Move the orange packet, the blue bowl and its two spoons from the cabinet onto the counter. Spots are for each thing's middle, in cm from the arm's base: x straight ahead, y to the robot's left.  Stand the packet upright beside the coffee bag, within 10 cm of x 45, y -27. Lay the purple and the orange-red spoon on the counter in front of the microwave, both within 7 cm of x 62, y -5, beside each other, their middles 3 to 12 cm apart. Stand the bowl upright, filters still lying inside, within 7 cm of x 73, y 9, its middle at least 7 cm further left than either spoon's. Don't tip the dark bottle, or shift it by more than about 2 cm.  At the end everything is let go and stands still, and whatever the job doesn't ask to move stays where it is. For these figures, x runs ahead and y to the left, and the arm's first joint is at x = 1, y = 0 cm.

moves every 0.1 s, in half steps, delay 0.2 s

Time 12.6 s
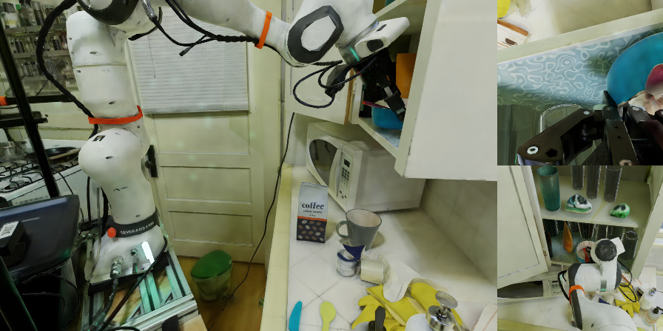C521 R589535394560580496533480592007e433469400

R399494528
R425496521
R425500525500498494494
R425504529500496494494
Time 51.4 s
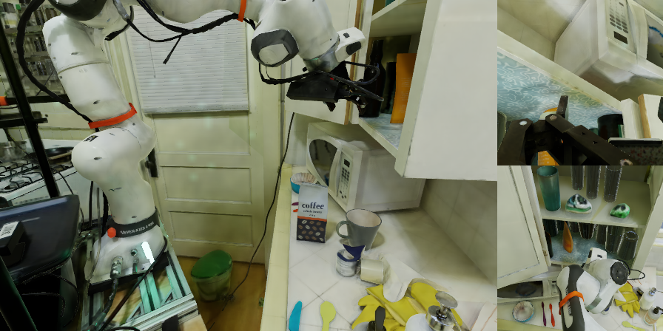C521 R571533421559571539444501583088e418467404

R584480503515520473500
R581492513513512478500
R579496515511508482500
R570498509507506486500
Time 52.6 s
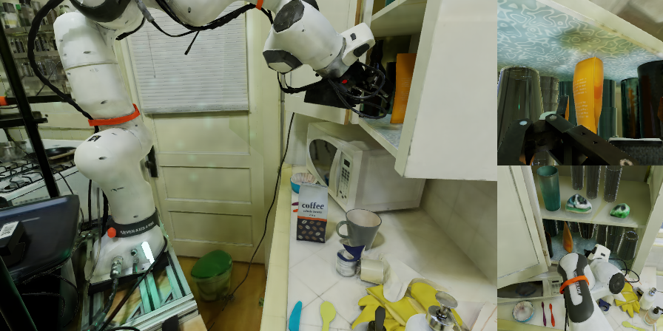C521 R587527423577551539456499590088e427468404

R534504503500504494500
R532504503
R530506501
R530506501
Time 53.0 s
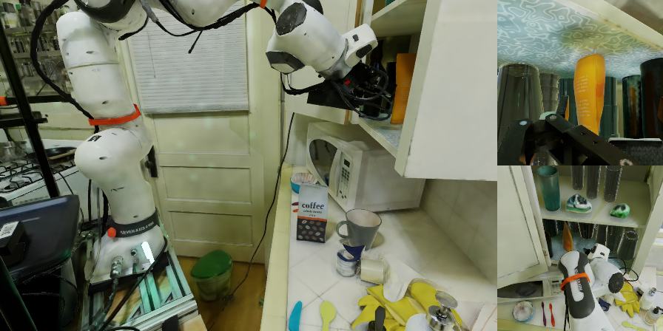C521 R588526423578550539456499590088e429468404

R526508499
R520506499
R512502500
R504498500
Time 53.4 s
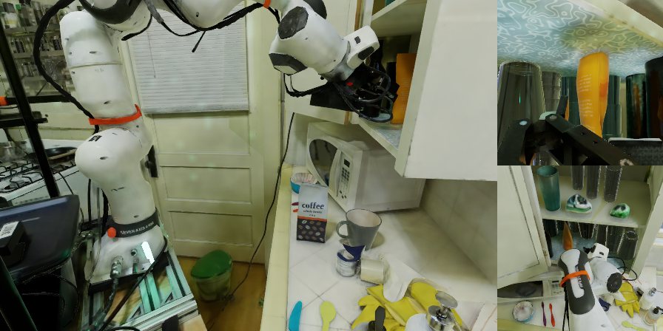C521 R591527423579548538457500590088e431468404

R498496500
R494496500
R494496500
R492498500
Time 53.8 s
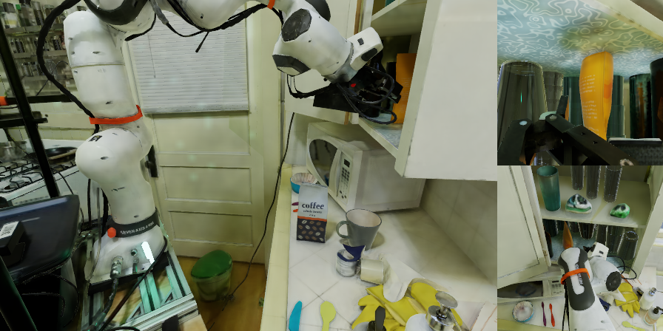C521 R593527423579548537457500590088e433469404

R492498500
R492498500
R492498500
R492498500
R494500500
R494502500
R494504500
R494504500
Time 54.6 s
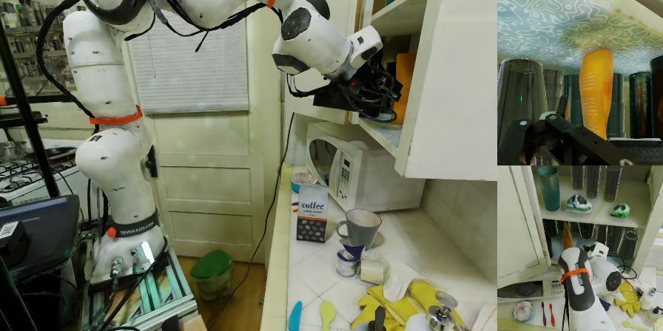C521 R593526423580548537457501590088e433469404

R494504500
R496504500
hold
hold
hold
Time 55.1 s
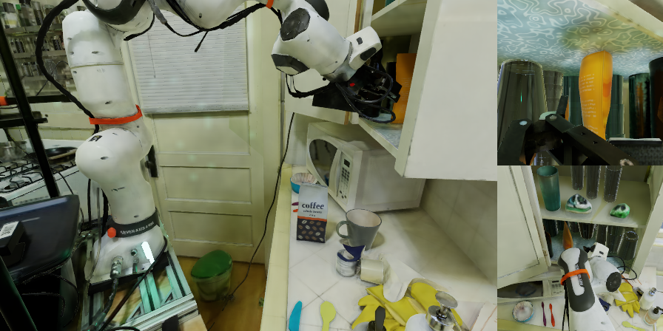C521 R592527423579548537457501590088e432469404

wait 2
R516498507
R533498515
R553498524
R575498531
R589502531
R595506529
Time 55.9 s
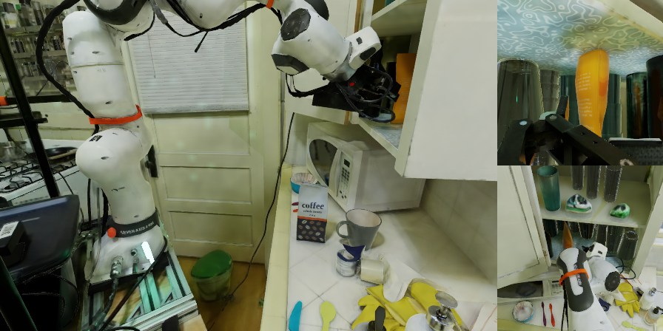C521 R594526426579548539456500590088e434469404

R591508525
R587506523
R577502519
R571500515
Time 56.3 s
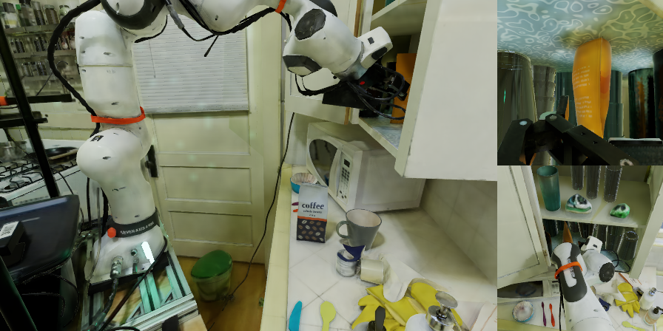C521 R602527430578548539456500590088e441471405

R560500512
R552500508
R544502504500504500460
R536502501500504500460
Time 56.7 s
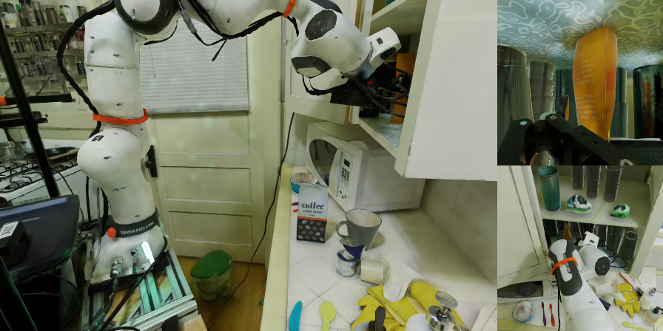C521 R607527432578548539456500590088e446473406

R532502501500502500460
R528502499500502500460
R528502499500502500460
R524504499500502500460
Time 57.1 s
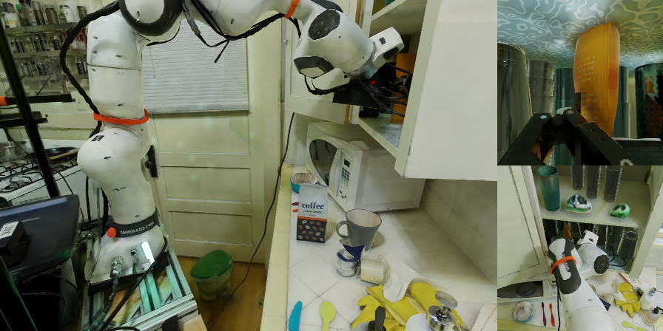C521 R608527432578548539456500590061e448474406

R520504499500502500460
R512502500500502500464
R504502500500500500473
R498502500500500500473
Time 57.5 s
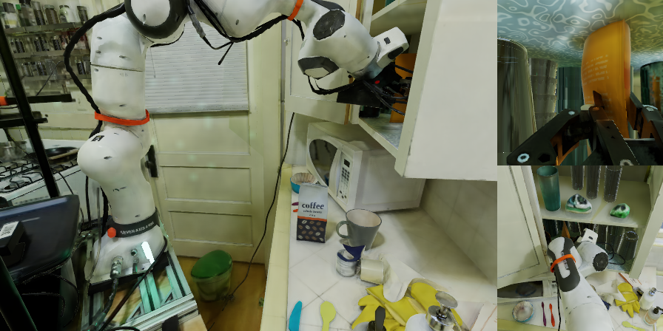C521 R611527432579548538457500590028e450475406

R496502498498500500473
R494502498
R494502498
R494502498
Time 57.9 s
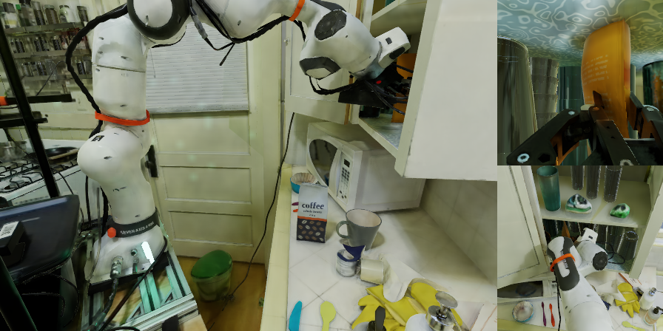C521 R612527432579548538457500590028e451475406

R494502498
R494494498
R494486498
R494478498
R494472498
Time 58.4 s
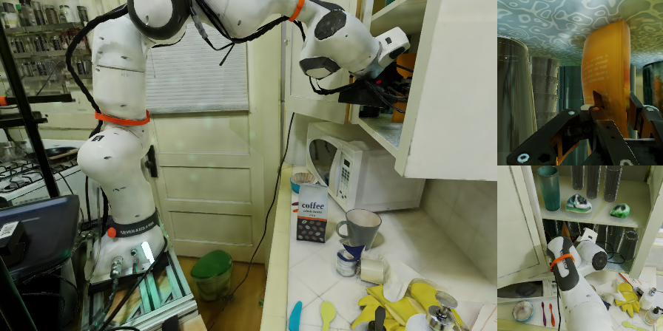C521 R612527433579549537457501590028e451475406

R494472498
R494472498
R494474496
R494478496
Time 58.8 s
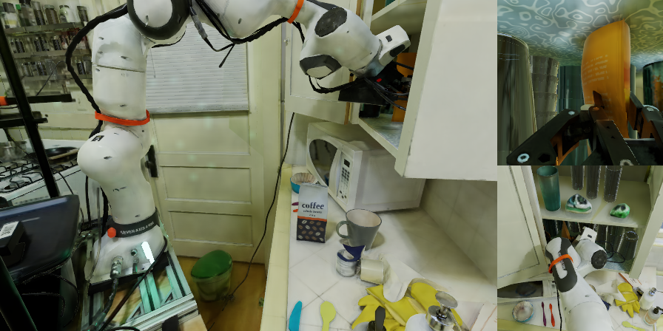C521 R612526433579549537457501590028e451475406

R494478496
R494480498
R494482498
R494486500
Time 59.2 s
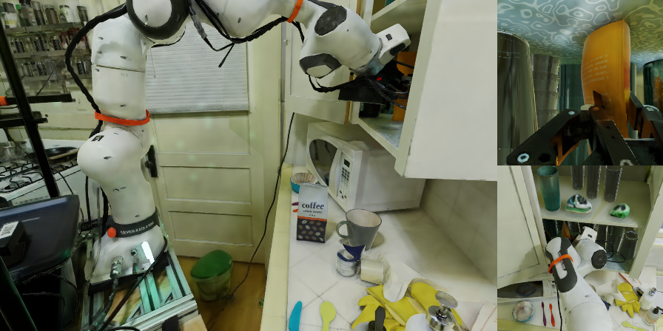C521 R612525432579549537457501590028e451475406

R496494500
R496502502
R496506504
R496506504
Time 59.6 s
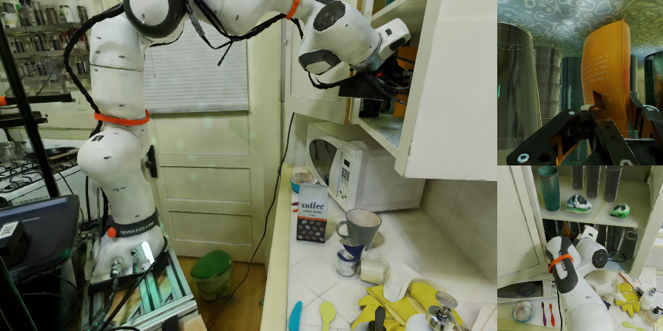C521 R612522432580548537458501591028e450475406

R498506504
R498504504
R498504502
hold
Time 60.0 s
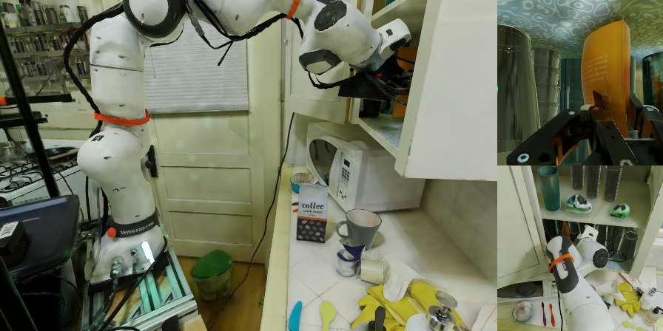C521 R612523432579549538457500590028e450475406

hold
hold
hold
hold
hold
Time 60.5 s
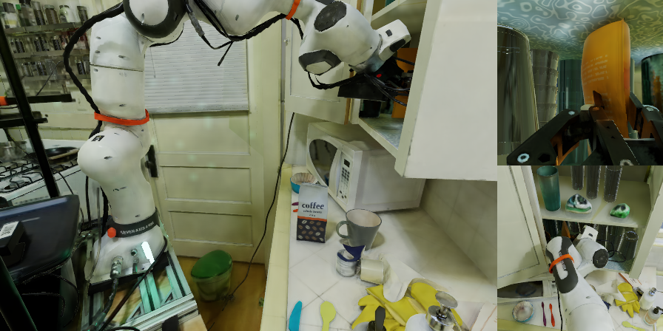C521 R612523432579549538457500590028e449474406

hold
R482498495500498500490
R462498487
R435498478502494498490
R411496473500492498490
R403494469500490498490
R393492466500490498490
R389494466500488498490
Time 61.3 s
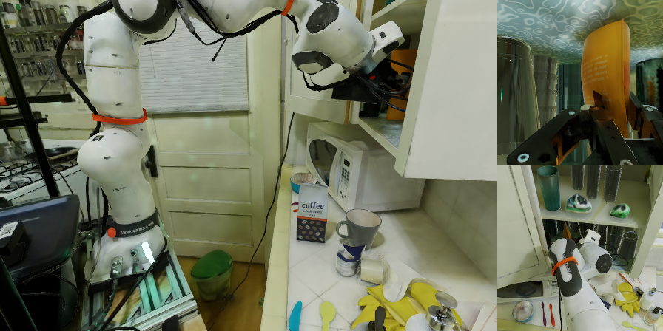C521 R605524430578549539456500590028e444472405

R387496466498488498490
R411498475498490500490
R411498475498492498490
R409498475500490498490
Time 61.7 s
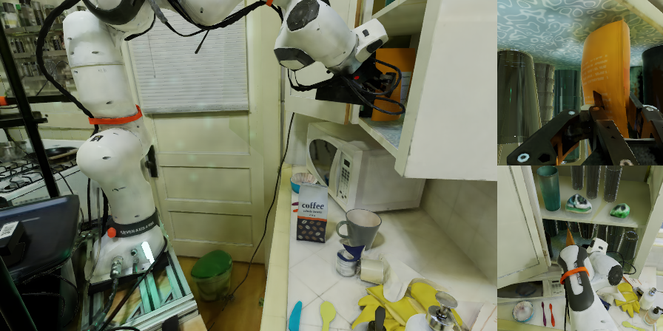C521 R592523425577549542452499588028e432468403

R401500472500490498490
R419498475500492498490
R419500469500492496490
R417506465498490496490
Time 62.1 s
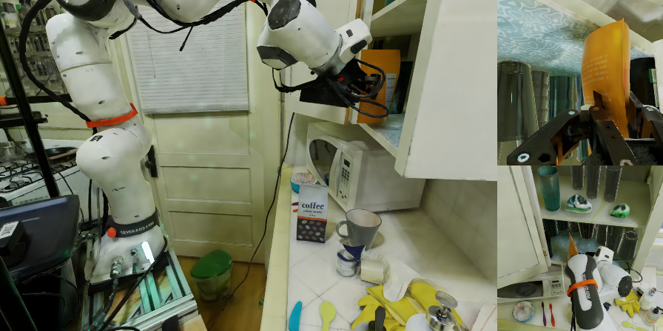C521 R580524421575549545449499586028e421467402

R412512457498488496490
R429508465498490496490
R430512458498490496490
R432516454498488496490
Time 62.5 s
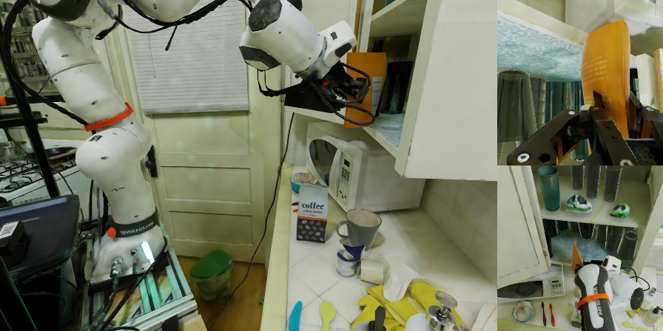C521 R569526416573549548446498584028e411467400

R428526447498488496490
R444520454498490496490
R444522450496490496490
R442526448496488496490
